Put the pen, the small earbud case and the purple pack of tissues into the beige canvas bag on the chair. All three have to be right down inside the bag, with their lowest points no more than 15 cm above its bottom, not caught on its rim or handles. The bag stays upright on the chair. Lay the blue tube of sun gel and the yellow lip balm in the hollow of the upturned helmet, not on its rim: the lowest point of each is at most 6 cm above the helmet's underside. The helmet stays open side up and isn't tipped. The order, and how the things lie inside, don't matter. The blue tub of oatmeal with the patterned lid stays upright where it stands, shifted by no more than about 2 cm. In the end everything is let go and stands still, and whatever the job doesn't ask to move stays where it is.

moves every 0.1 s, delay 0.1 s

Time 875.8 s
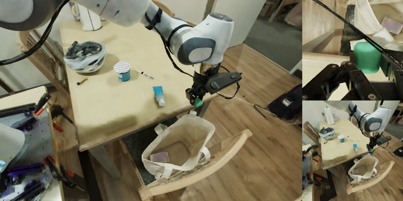C551 R551631345503600492411500455044e442517326

R446492416506527494490
R448498420506525493490
R451501424506523493490
R458523444505513494490
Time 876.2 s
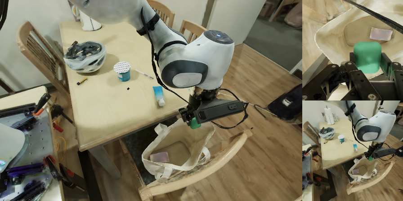C551 R542632321506600495403505476044e439504319

R465544463504503495490
R474563486502491497490
R482575501501483497490
R490577507500480497490
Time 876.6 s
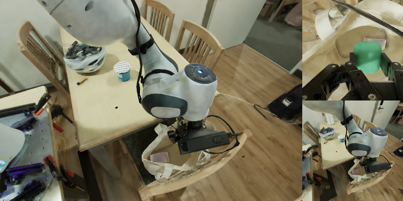C551 R532647307508600497403507477044e441505313

R495574508499479497490
R501564506499481497490
R505555505499482497490
R507543504499485497490
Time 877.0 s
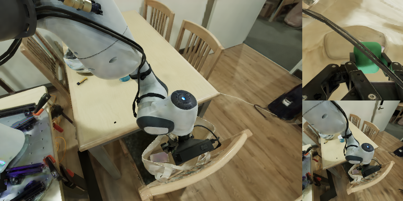C551 R528669308508600497409506459044e447517311

R508535504500487497490
R507524505500490497490
R507517505501492497490
R506509505501494496490
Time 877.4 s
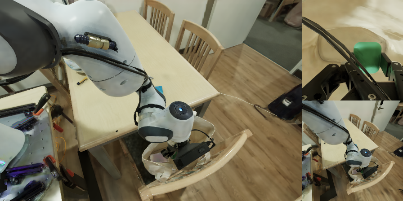C551 R529678307508600497413505451044e450526310

R506503505501496496490
R504500505501497497490
R503499506501498497490
R502499506501498497490
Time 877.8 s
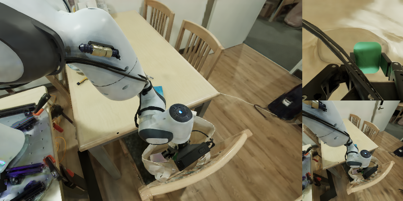C551 R530679307509600497414506449044e450528309

R502499505501498497490
R500499504
R499499502
R497499500
